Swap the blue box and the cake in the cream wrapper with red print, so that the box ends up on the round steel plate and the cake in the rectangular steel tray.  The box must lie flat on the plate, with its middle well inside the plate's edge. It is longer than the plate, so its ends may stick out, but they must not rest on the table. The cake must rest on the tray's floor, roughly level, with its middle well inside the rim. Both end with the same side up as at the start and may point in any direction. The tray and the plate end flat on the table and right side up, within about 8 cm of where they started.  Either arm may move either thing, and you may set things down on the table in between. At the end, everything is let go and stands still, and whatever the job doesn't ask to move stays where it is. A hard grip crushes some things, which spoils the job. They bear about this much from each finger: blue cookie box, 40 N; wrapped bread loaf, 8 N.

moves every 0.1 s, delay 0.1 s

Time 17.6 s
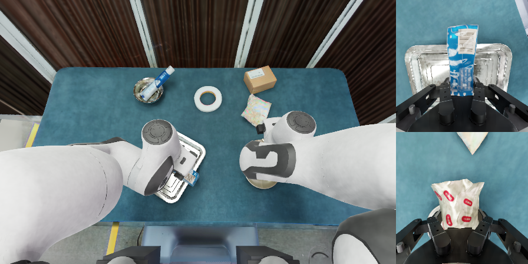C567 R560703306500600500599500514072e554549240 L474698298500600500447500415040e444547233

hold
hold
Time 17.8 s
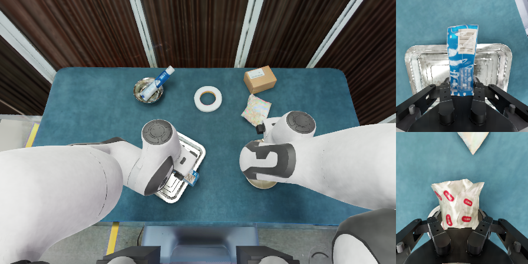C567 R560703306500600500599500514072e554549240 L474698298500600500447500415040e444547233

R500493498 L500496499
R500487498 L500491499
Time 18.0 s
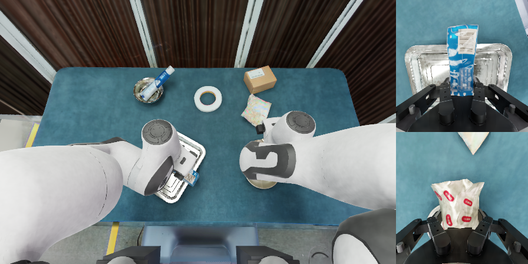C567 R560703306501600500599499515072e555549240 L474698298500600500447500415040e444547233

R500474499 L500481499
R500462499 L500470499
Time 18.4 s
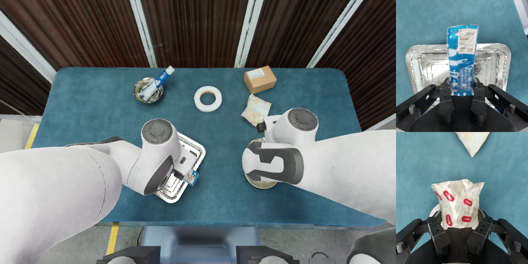C567 R560698306501600500599499516072e556547234 L474696298499600500447500415040e443546231

R498447497500503501500 L501449498
R499453496500503501500 L501453497
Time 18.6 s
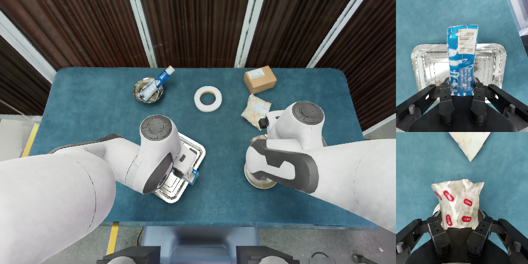C567 R560690307501600500599499516072e558544227 L473691298499600500448499415040e442545226

R499469496 L502465496
R500483496 L503477495
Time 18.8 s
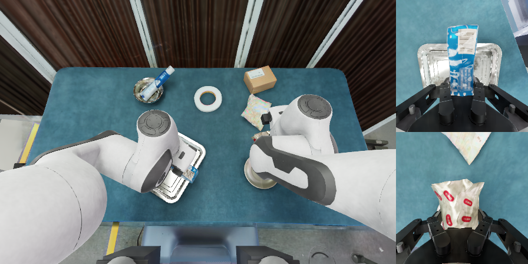C567 R560684307501600501599499516072e560543221 L473686298498600501448500415040e441543221

R501494496 L503486495
R502499496 L503490494
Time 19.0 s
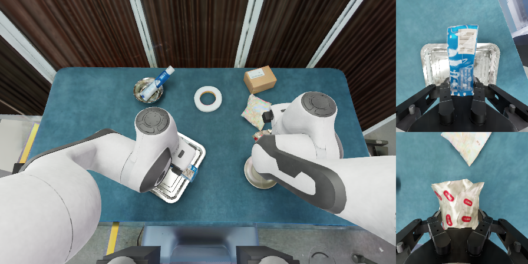C567 R559681306500600501599499515072e561542217 L473683299498600501448500415040e440543218

R502500497 L503491494498501498500
R502499499 L503491495
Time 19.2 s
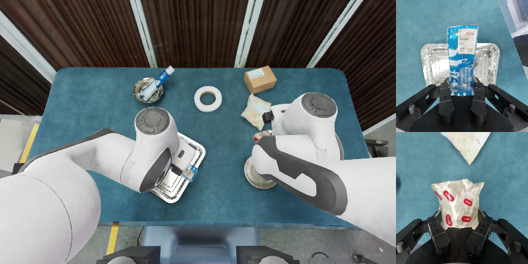C567 R559681306500600501599499515072e561542217 L473683298498600501448500415040e440543218

L503491496
R500498501 L502492498
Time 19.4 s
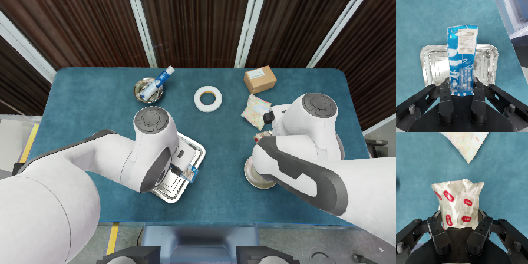C567 R560681305501600500599499514072e561542217 L473682298499600500448500415040e440542217

R499498502 L501495499
R499498502 L501498499
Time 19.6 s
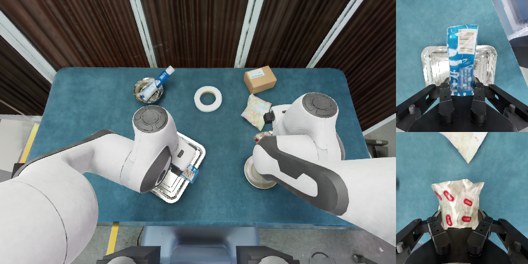C567 R560681305501600500599499513072e562542217 L474681297500600500447500415040e440542216

R499499502
L500502499
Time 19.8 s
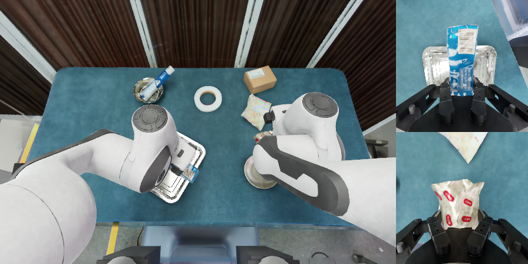C567 R560681305500600500599500513072e562542217 L474680297500600500447500415040e440542215

L500503500
L500502500
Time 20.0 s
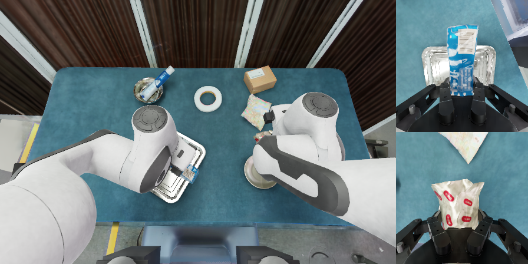C567 R560681305500600500599500513072e562542217 L474680297500600500447500415040e440542215

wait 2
L501501502
L501501502
L501501502
R493501500 L493501501
R486501500500501500500 L486500501
R473501499500503500500 L473500501
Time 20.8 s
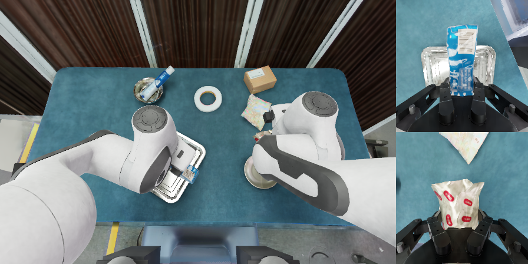C567 R559681306500600500599500513072e561542217 L473681297500600499447499415040e439542215

R462501499500505500500 L461499501
R454501498499506500500 L453497501
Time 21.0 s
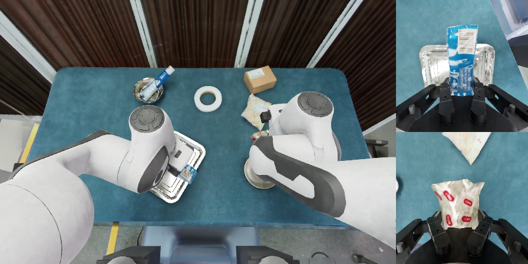C567 R556680306501600500599499512072e561542217 L471681297500600499447499415040e439542215

R451501497499506499500 L449495500
R450502498499507500500 L449494499
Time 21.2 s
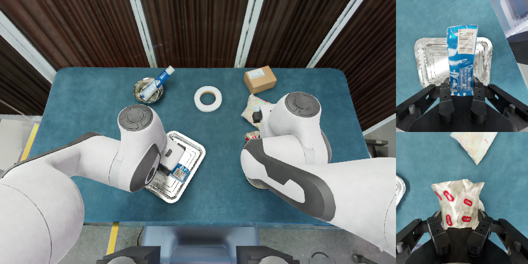C567 R549680305501600500600499509072e560542217 L464681297500600498447499415040e438542215

R451502499499507500500 L450493498
R451503499499507500500 L450493498
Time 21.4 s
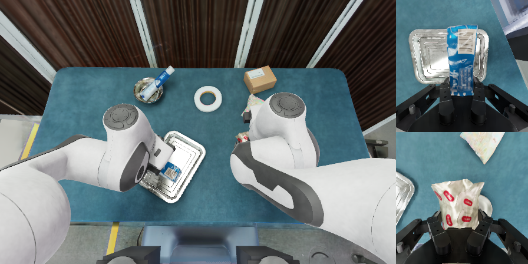C567 R542680304502600500600498506072e559542217 L457681297501600498448499415040e436542213

R451504500498508500500 L450494498
R450505500498508500500 L450494498
